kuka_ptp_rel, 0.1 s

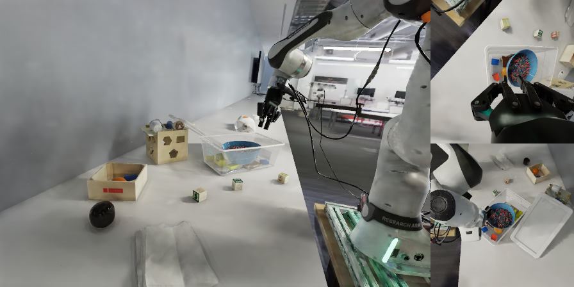R joints -14 -3 -36 -124 19 115 -13, 377 -336 176, 19 28 -94, 68 66 33, 34. Camera 357 616 358, 23 -93 -29, -96 -27 8

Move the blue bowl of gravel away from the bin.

PTP_REL {A1 -0.03, A2 0.03, A3 0.00, A4 -0.17, A5 0.18, A6 0.29, A7 -0.03}
GRIP(33.7)
